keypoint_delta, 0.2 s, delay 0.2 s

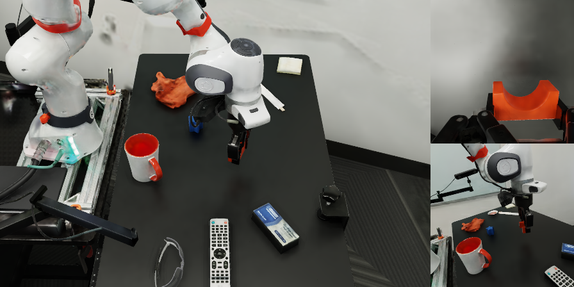R 67 1011 965, -2 100 0, 35 0 94, 61. Camera 1079, 0 71 70, 100 0 0

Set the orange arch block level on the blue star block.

R447474564515500539488499465
